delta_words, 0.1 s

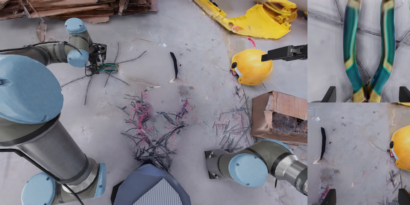R 439 350 290, -3 90 44, 100 0 6, 87. L -309 741 483, 0 100 0, 5 0 -100, 88. Camera 758, 6 94 32, 100 -6 0

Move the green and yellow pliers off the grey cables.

L down 2
